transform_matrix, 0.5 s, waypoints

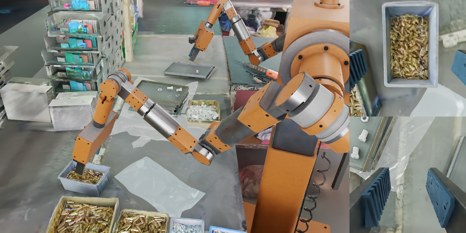R 490 -462 186, 40 16 -90, 37 -93 0, 37. L 588 278 117, 37 3 -93, 7 -100 -1, 88. Camera 75 867 760, 30 -78 -55, -94 -35 0
right matrix: 0.838 0.367 0.403 0.490 0.332 -0.930 0.158 -0.462 0.432 0.001 -0.902 0.186; gripper: 0.037
left matrix: 0.925 0.066 0.374 0.588 0.059 -0.998 0.030 0.278 0.375 -0.006 -0.927 0.117; gripper: 0.088

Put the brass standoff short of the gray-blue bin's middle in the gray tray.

right matrix: 0.847 0.342 0.407 0.486 0.309 -0.940 0.147 -0.468 0.433 0.001 -0.902 0.187; gripper: 0.038
left matrix: 0.936 0.070 0.345 0.595 0.066 -0.998 0.025 0.281 0.346 -0.001 -0.938 0.115; gripper: 0.086
